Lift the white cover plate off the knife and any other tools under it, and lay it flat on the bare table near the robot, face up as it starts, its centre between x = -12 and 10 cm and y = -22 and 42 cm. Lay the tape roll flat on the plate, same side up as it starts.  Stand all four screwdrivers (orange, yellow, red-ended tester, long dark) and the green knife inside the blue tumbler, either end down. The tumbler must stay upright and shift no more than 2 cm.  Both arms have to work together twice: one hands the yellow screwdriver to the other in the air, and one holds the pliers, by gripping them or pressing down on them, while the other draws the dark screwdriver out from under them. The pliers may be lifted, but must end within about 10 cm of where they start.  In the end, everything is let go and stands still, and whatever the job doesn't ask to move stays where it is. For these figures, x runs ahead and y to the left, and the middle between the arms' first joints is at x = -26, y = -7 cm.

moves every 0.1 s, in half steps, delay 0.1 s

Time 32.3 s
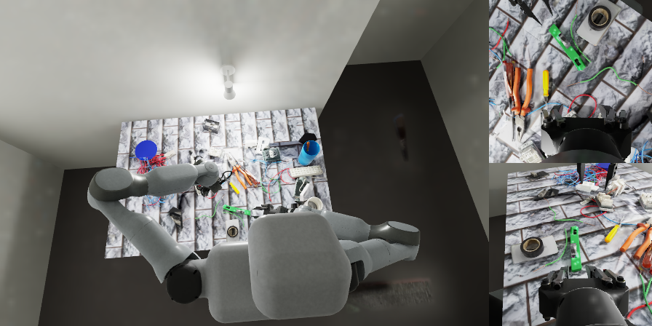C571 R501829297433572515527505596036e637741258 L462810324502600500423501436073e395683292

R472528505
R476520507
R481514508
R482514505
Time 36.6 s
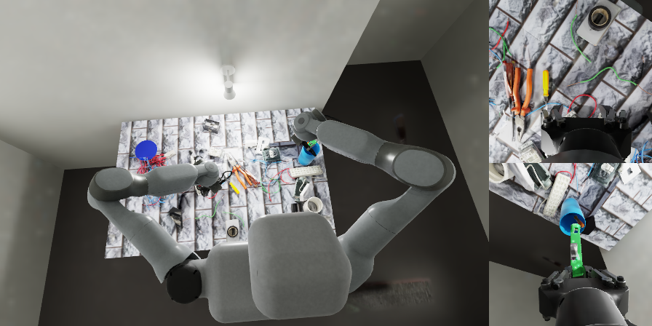C571 R582757374547580538443495582022e604643295 L462810324502600500423501436073e395683292

R502534496500496493490
R501520497
R499508498
hold
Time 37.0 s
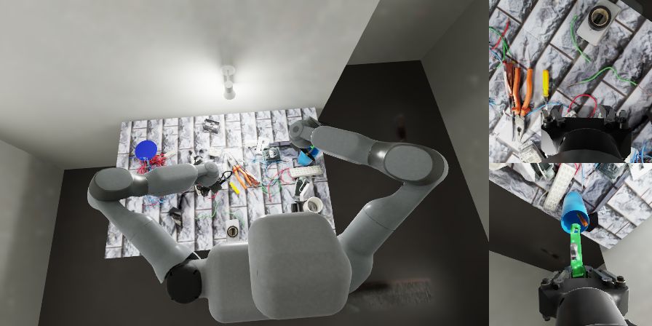C571 R582761373548579538441497581022e601644297 L462810324502600500423501436073e395683292

hold
R497512499
R498524497
R498552494
R498574494
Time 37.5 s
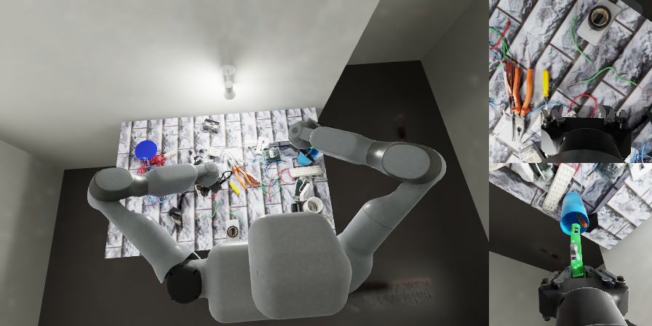C571 R582766374548578539441495581022e600646300 L462810324502600500423501436073e395683292

R498590489
R498592489
R499594491
R499594491
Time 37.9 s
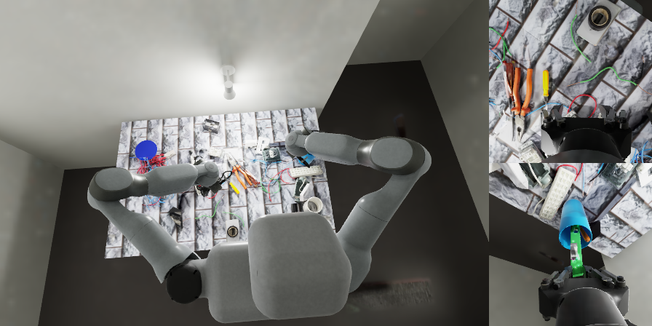C571 R581783373548578539441496581022e598655307 L462810324502600500423501436073e395683292

R497584492
R498574494
R498558497
R497548495e481524518
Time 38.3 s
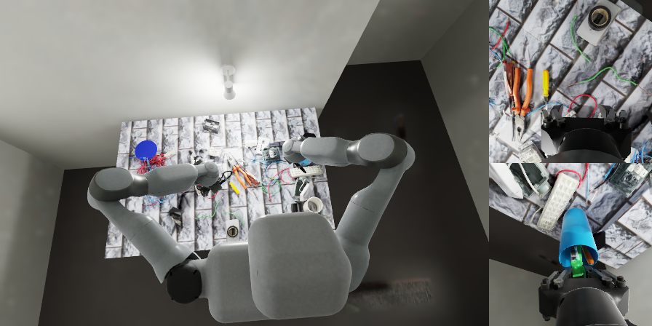C571 R582796372549578539441496581022e596663313 L462810324502600500423501436073e395683292

R494536499e481514515
R499530498
R501518497498500501514
R499508496498500501512
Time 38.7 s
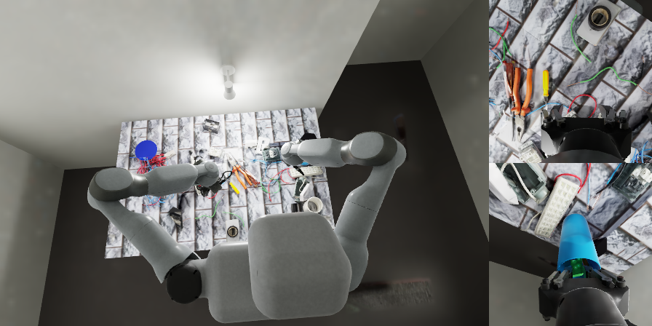C571 R581803372548579539441496581023e593667316 L462810324502600500423501436073e395683292

R501502497500500500511
hold
hold
hold
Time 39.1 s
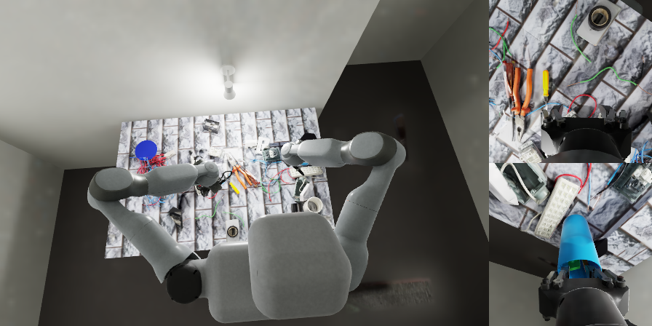C571 R581803372548579539441496581034e594667316 L462810324502600500423501436073e396683293

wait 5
R499488498 L508504504
R499478498 L513508508
R496446501 L534516518500500500487
R496422501 L547526526500500500487
R483396497501506509500 L565536535500500500475
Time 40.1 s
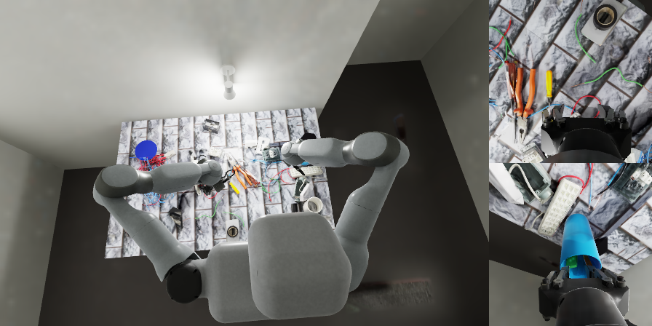C571 R580797370548579538441498581034e595663313 L466812326501600500423501436066e399685297

R474384491500510517500 L573542540500498500482
R456414489499518534500e556450437 L569538538502500499478
R448450484497526546500e571482444 L556532532502500499487
R452476479495530549500 L536522521500500500489
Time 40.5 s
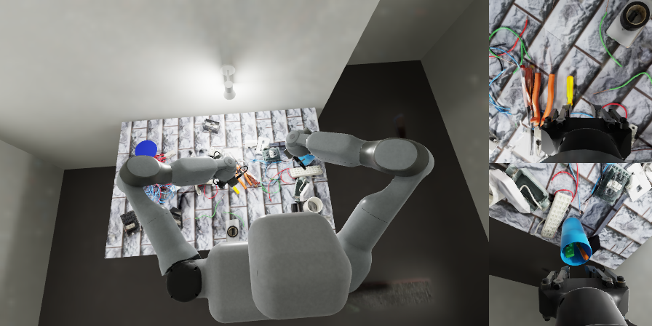C571 R574781366538587531450491586034e603653303 L479820333501600500423501436039e411692306

R453486481494530552500 L525512515500500500495
R454492483494530552500 L510504508
R457492483493532551500e572536453 L504502502
R456494482493530551500e565536453 L503500501
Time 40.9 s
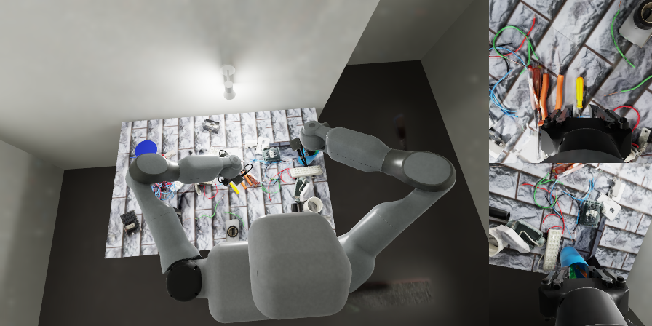C571 R563779361510597521474483595034e619659295 L483822336501600501423501436032e415695309

R460492484495530549500
R459494479493530551500
R457496479492530552500
R457496476492532552505
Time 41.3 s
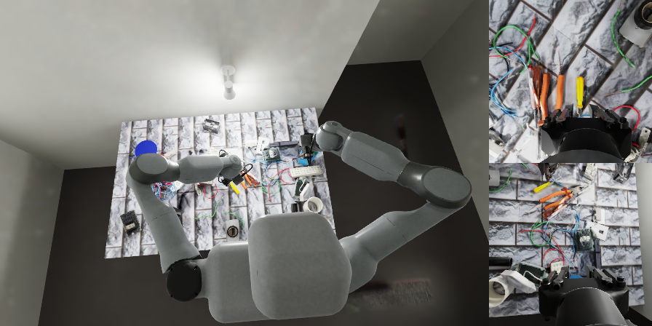C571 R551778356476596516504485599034e633670284 L483822336501600500423501436032e415695309

R457496476493532551505e552556441
R456496474492530549500e544554441
R460498474491528547500
R464498479494524541500
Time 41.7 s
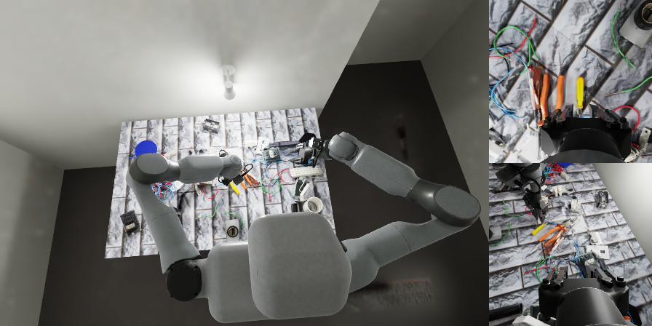C571 R542776352451585519526494596038e641680274 L484822336501600500423501436032e416695309

R471500479495520535500
R478496486497514524500
R489500491497510514500
R493496497500504507500
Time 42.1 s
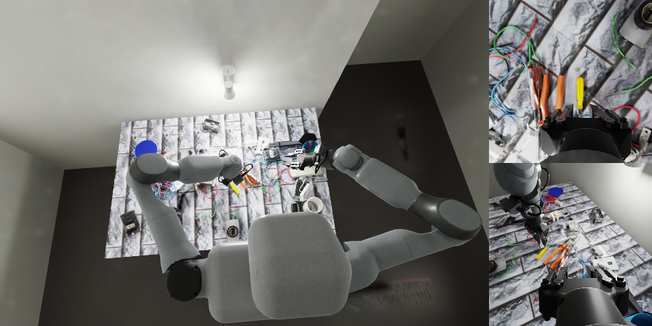C571 R537776349437574523538504592038e645688267 L484822336501600500423501436032e416695309

hold
hold
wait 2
L500510500
L500520500
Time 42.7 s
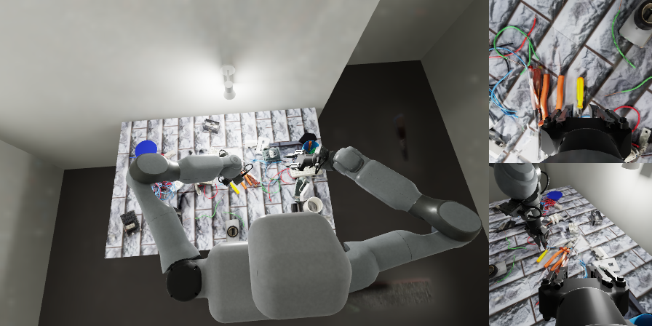C571 R536776349435573524540505592038e646689266 L484823336501600500423501436032e416696309

L502538499500504500500
L500552500
L496546498
L496532501
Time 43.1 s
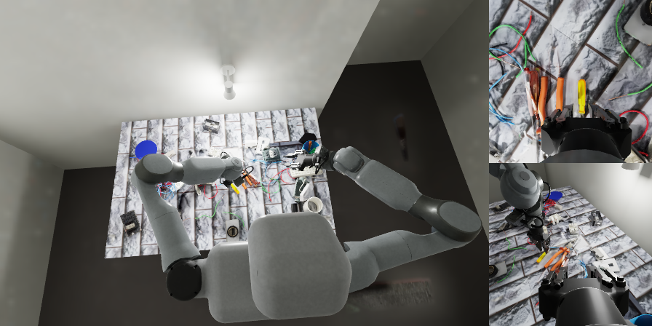C571 R536775349435572524539505592038e646689266 L485830336502600500422501438032e418699310

L497522502
L496522501
L496514501500502500468e511498505
L497506499500502500468e508492504
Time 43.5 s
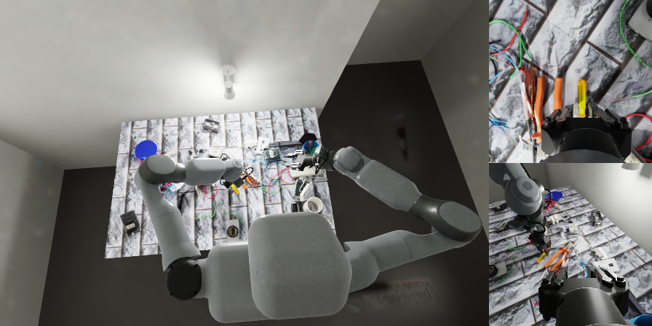C571 R536775349435572524539505592038e646689266 L485835335502600500422501438021e419702311

L495498503501500502480
L495498503501500502485
L497498502500500500485
L497500502500500500485
hold
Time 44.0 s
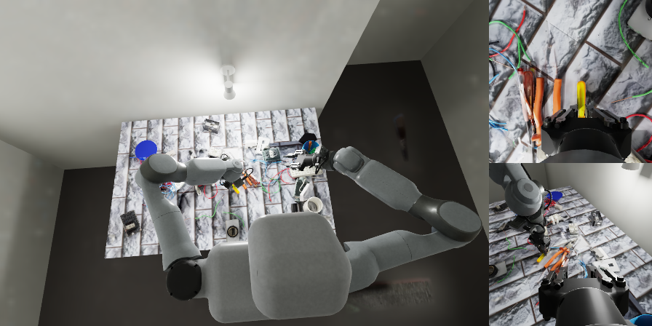C571 R536775349435572524539505592038e646689266 L485835335502600500421501438016e420701311

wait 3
L498488501
L500478500
L503452498
L507430495
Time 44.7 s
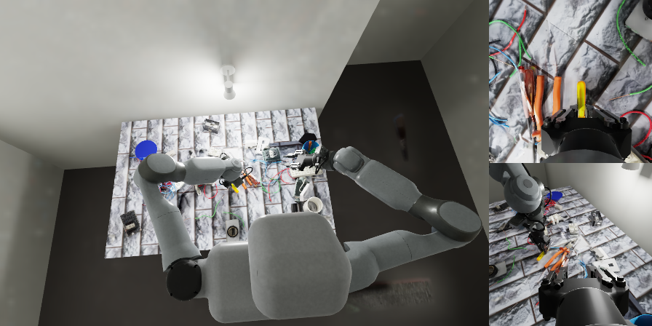C571 R536775349435572524539505592038e646689266 L484832336501600500422501438016e419699311

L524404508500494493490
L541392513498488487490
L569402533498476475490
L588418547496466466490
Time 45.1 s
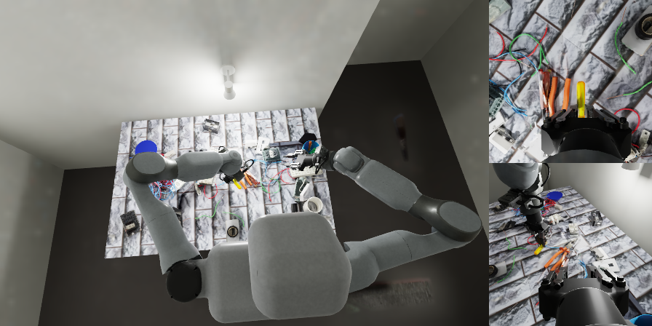C571 R536775349435572524539505592038e646689266 L491811338511599498428506431004e414691308

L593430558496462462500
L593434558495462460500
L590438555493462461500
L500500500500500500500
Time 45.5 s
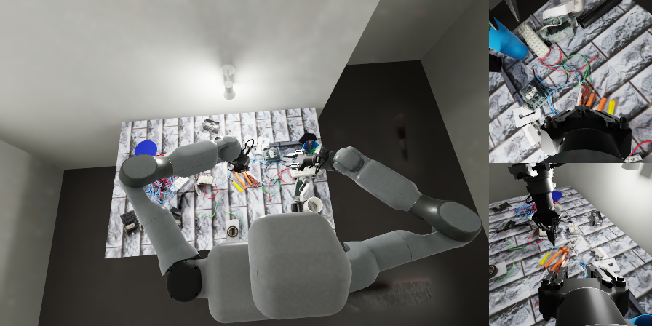C571 R536775349435572524539505592038e646689266 L506797349535594500450518415000e410692306

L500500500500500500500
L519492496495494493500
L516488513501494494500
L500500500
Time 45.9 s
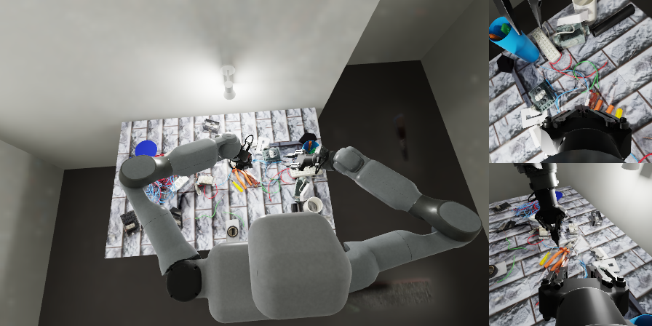C571 R536775349435572524539505592038e646689266 L508796351538593501454519413000e410694306

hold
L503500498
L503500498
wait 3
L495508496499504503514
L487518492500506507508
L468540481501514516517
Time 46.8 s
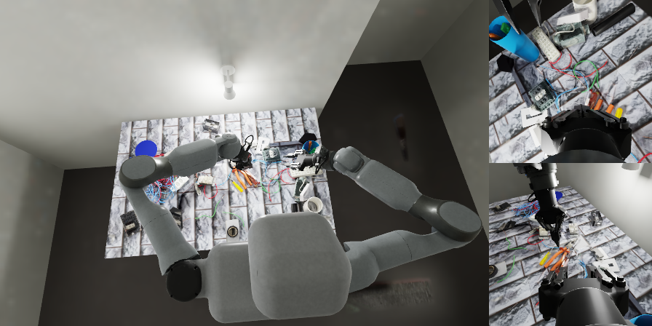C571 R536775349435572524539505592038e646689266 L508796350537593501453519414005e410694306

L453556474503518522511
L438574462503524529520
L427584457505530535514
L433578459503526532509
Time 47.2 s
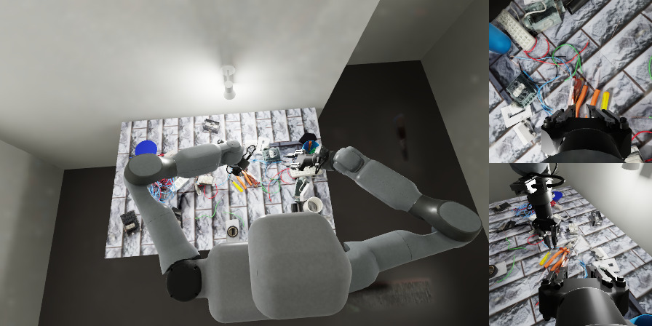C571 R536775349435572524539505592038e646689266 L497812344517599500436511424029e415694308

L442568465502522528500
L460546477501514519500
L475528481501510512500
L486512493502504506500
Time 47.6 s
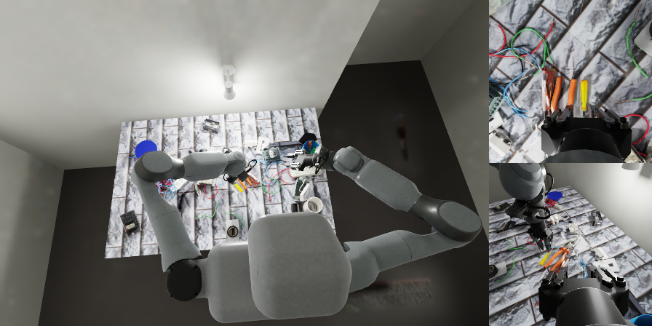C571 R536775349435572524539505592038e646689266 L490821338504600500427503432030e419695311

L494506495
hold
hold
L499512498
L497522499
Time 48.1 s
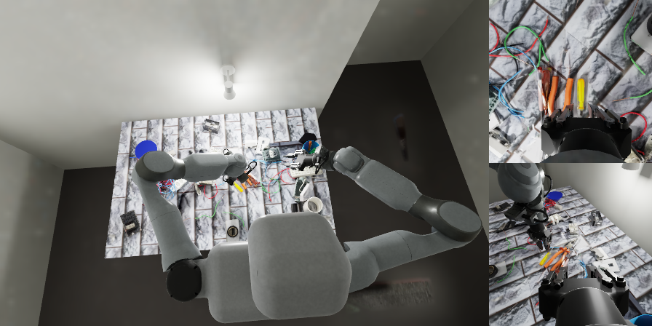C571 R536775349435572524539505592038e646689266 L489823338502600500426502432030e420695311

L494540499
L496552501
L496546498
L496532501
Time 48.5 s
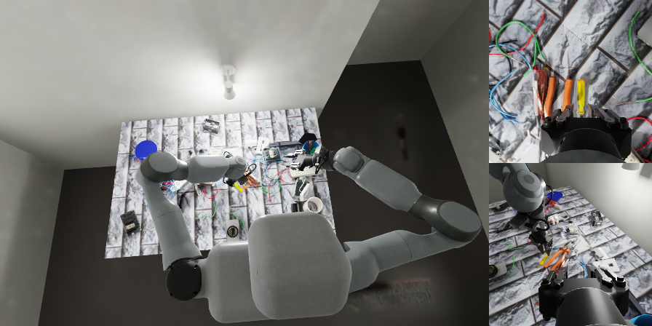C571 R536775349435572524539505592038e646689266 L488832337502600500426501432030e422700312

L497522502
L498520501
L500512500498502501469
L498504501498502501469
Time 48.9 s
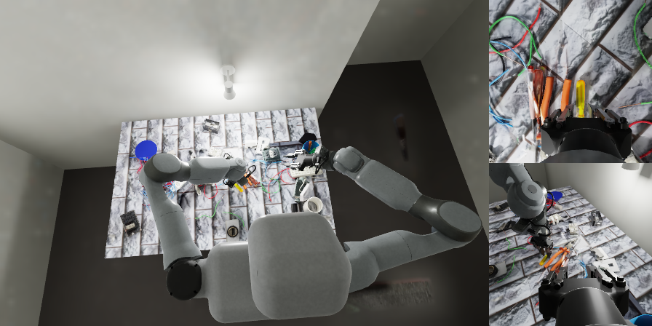C571 R536775349435572524539505592038e646689266 L488835338502600500426501432025e423703312

L497502499498500501480
L497500499500500500485
L497500499500500500485
L497502499500500500485
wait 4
L497490499
L499480498
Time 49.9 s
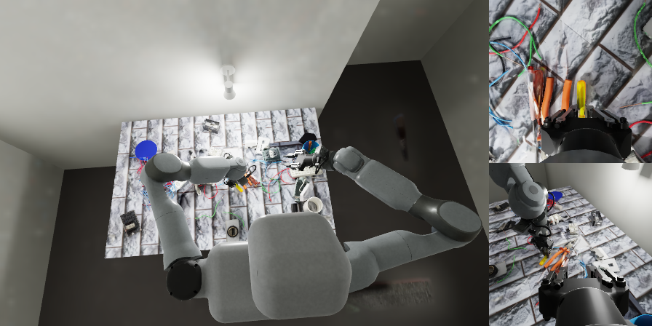C571 R536775349435572524539505592038e646689266 L488835337502600500426501433016e423703312

L502452499
L507428500
L522404511501496494490
L535394515499492488490
